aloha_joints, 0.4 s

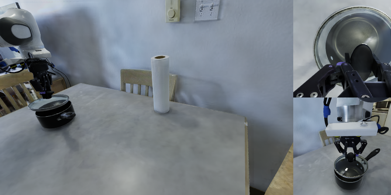R joints 22 26 3 -106 1 127 74, 562 262 155, -9 -1 -100, 78 62 -8, 37. Camera 271 -469 428, 75 46 -47, 49 -87 -7
[0.381, 0.454, 0.047, -1.842, 0.013, 2.218, 1.287, 0.42]

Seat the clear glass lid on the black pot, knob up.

[0.394, 0.449, 0.041, -1.825, -0.022, 2.176, 1.337, 0.00]
